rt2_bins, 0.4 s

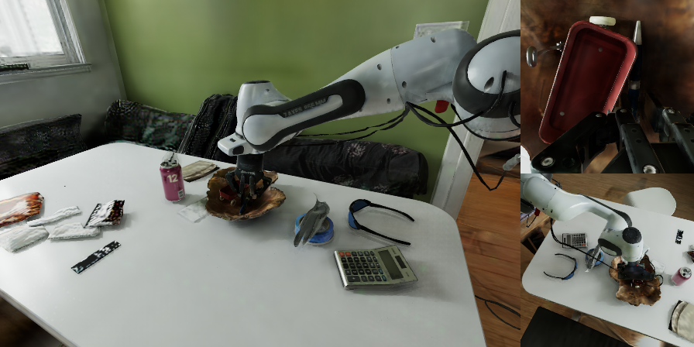R 804 149 26, 9 7 -99, -78 -61 -11, 22. Camera 247 561 453, 69 -58 -44, -65 -76 -2

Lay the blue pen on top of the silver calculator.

0 128 128 128 128 128 128 191
